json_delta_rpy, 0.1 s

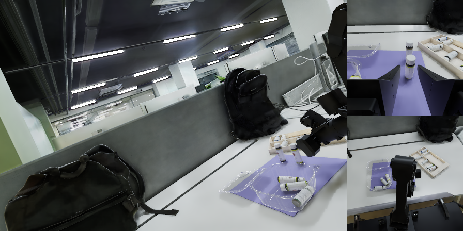R 350 -100 87, 91 -9 -40, -9 -100 1, 30. Camera -24 583 398, 86 -51 -6, -49 -78 -38

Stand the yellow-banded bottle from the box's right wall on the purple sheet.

{"arm": {"position": {"x": -0.7, "y": 3.3, "z": 4.9}, "rotation": {"roll": 0.0, "pitch": 2.7, "yaw": -0.3}, "grip": 0.34}}
